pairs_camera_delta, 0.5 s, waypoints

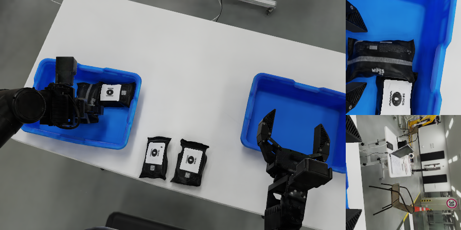R 281 -6 769, 27 -85 45, 95 31 0, 103. L -269 -12 1025, 1 5 100, 100 2 -1, 84. Camera 1013, 0 -30 -95

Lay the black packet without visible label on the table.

L: position x=+2 y=+1 z=+25 rotation rx=+0.0 ry=+0.0 rz=-0.1 grip=+1
